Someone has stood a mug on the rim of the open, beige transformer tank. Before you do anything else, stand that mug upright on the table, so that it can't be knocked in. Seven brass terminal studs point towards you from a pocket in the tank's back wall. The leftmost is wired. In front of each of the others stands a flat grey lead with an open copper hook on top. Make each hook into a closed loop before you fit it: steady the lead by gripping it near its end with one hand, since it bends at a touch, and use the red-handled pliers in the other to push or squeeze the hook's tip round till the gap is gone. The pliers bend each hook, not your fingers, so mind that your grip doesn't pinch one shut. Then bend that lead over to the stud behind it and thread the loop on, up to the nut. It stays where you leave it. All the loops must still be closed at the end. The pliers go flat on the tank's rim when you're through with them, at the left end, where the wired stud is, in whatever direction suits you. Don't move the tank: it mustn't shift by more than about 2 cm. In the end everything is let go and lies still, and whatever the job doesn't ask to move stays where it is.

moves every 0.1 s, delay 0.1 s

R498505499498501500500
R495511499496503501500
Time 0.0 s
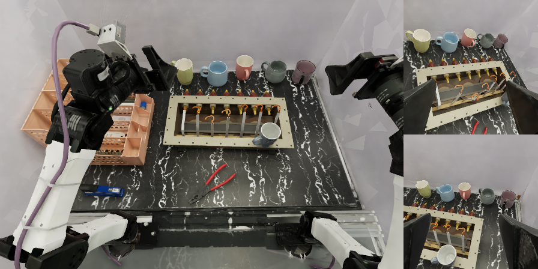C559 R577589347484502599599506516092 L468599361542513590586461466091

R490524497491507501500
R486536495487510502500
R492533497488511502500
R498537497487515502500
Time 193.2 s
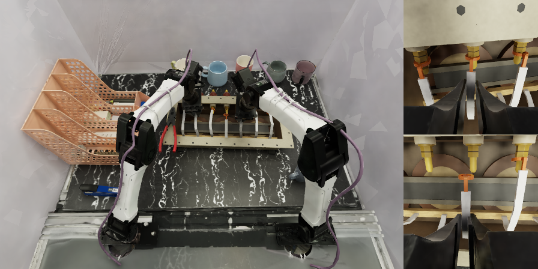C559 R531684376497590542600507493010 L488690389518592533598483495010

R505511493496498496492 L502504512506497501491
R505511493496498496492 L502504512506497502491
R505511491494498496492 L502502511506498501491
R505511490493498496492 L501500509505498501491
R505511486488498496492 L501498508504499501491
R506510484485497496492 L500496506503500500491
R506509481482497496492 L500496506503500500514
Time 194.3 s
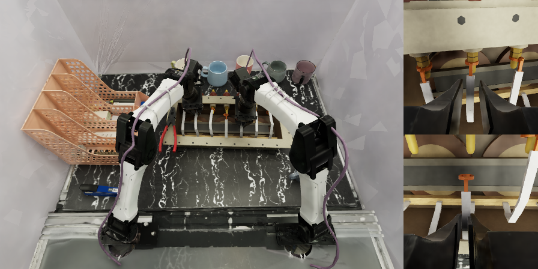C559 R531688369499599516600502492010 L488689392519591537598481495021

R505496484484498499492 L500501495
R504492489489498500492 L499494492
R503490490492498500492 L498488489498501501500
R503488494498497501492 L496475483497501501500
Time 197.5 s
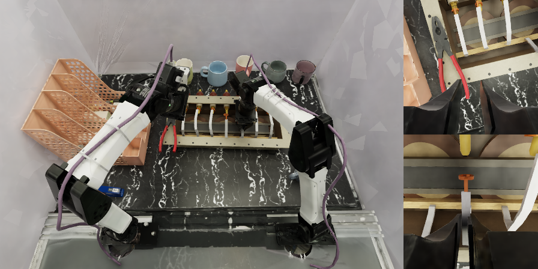C559 R532690372500597524600502494010 L475652363519577561596498473022

R504491507505500499492 L500495497
R503494503 L499497499
R501496499
R501498497
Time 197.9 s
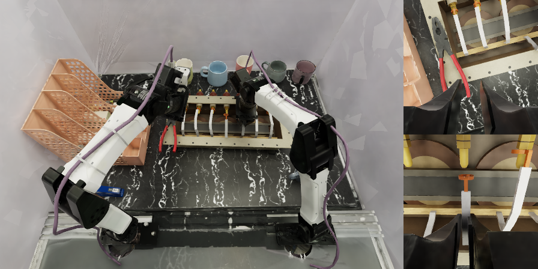C559 R533688374502596529600500495010 L475651363520576562596499471022

R500499496 L500503500
R500500495 L501502500
R500500495 L501502500
R500500496
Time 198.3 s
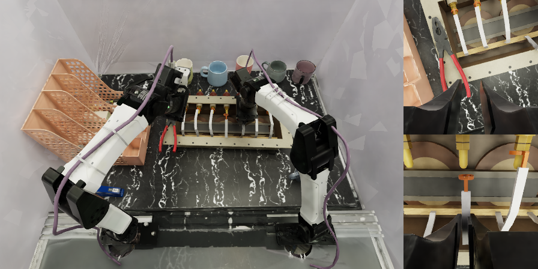C559 R534688374502595530600500495010 L475651362520576562596499470022

R499501496
R499502496
R499502497
R499501497
R499501498
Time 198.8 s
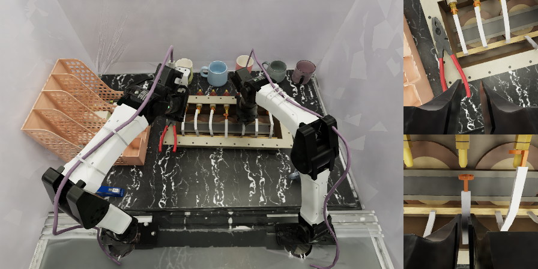C559 R534688374501596529600501495010 L475651362520576562596499470022

R498501498
R499501498
R499501498
R499501499
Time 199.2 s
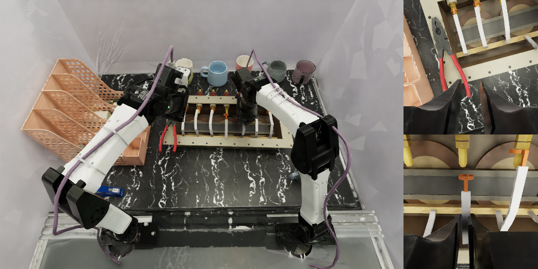C559 R534688374500596529600501495010 L475651362520576562596499470022

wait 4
R498500500
R498500501499500500492
R497500502
R495499503498499500492
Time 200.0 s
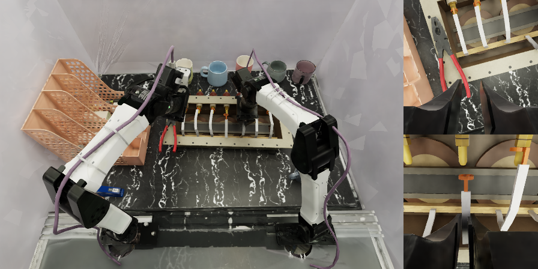C559 R534687373500596528600501494010 L476651363520576562596499470022

R494499505498499500492
R493501507498498500492
R493502508
R493503509
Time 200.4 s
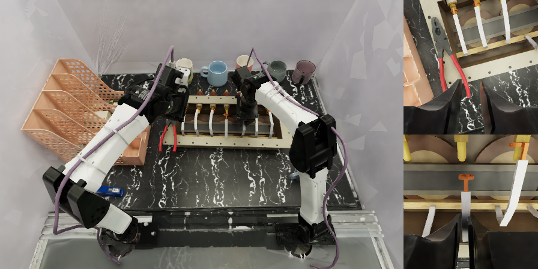C559 R534687373502597524600500494010 L476651363520576562596499470022

R494504511502498501492
R494504512504498501492
R494505513505498501492
R494505515506498501492
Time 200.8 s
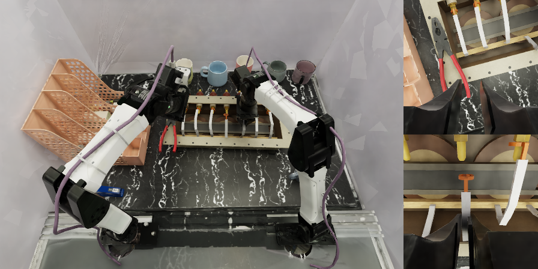C559 R534686373502597524600499494010 L476651363520576562596499470022

R495505516507498501492
R495506517508498501492
R496506518509498501492
R496506520510498501492
R496507521511498501492
R496507522511498500492
R497508523511498500492
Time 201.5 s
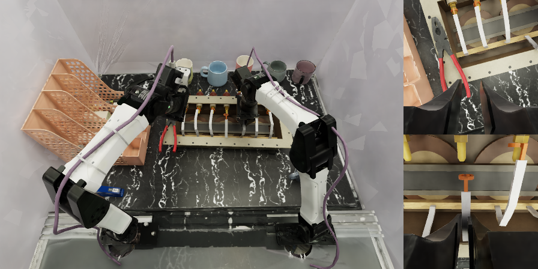C559 R534686373501596527600500494010 L476651363520576562596499470022

R497508524510498500492
R497508525509498500492
R497508525508498500492
R497508525508498500492
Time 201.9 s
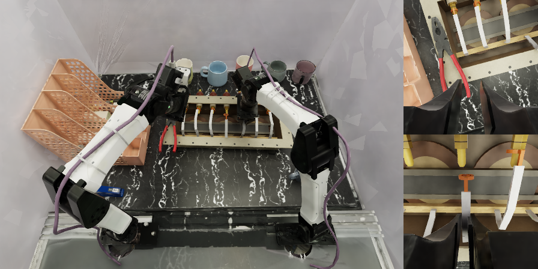C559 R534686375501596529600501494010 L476651363520576562596499470022

R497508526507497499492
R497509527507497499492
R497510528507497499492
R496510528507497499492
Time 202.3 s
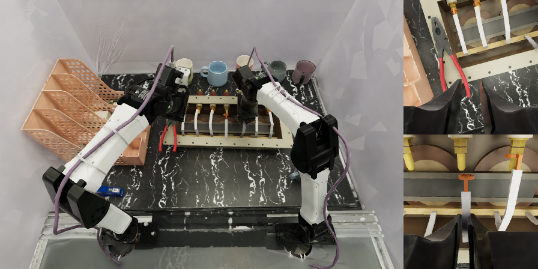C559 R534686376501595530600501494010 L476651363520576562596499471022

R496511528507497499492
R496512528507498499492
R496512527506498499492
R496512527507498499492
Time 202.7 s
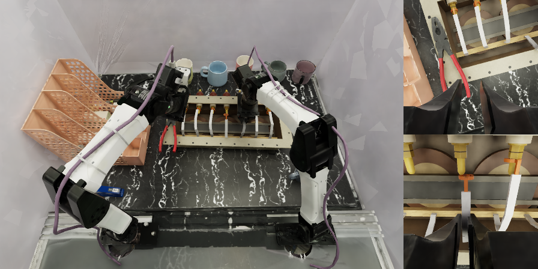C559 R534687377501595530600501494010 L476651363520576562596499471022

R496512527507498499492
R496512527507498500492
R496512527507498500492
R496512527507498500492
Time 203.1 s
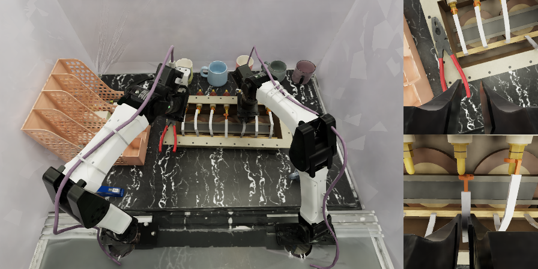C559 R534687377501596529600500495010 L476651363520576562596499471022

R496511526508498500492
R496511526508499500492
R496511526508499500492
R495510525508499501492
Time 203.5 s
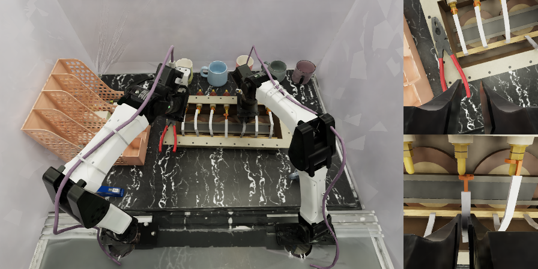C559 R534687377501596528600500496010 L476651363520576562596499471022

R495510524507499501492
R494508521506499501492
R493508519504499501492
R492507516503498502492
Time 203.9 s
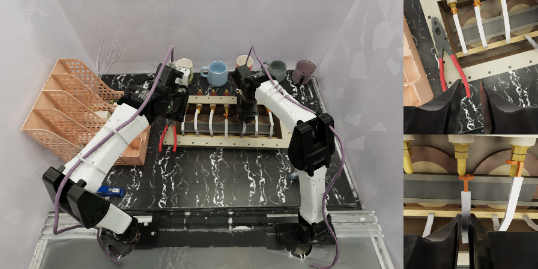C559 R534688377502596527600499497010 L476651363520576562596499471022

R491506514502498502492
R491506513502498502492
R491505511502498502492
R491505512503498503492
